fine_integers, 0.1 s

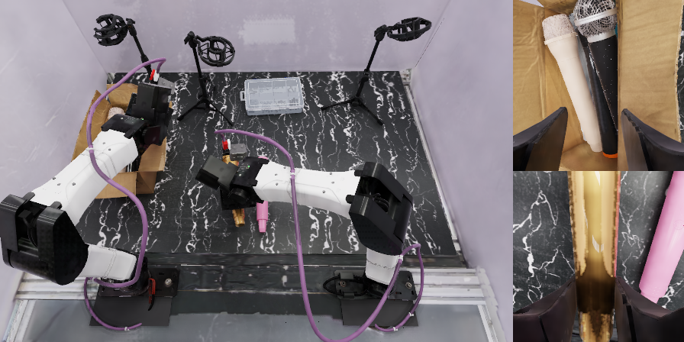R 199 54 83, 45 14 -88, 17 -98 -7, 32. L 361 312 191, 69 43 -58, 2 -81 -59, 51. Camera -131 -17 834, 49 2 -87, 1 -100 -2
19941,5359,8265,-29342,-2189,-7266,3208,36121,31171,19064,-23546,2841,-9530,5096

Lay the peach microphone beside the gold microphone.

20614,5186,7476,-30209,-313,-8669,0,38760,34427,19588,-23834,765,-9517,4993
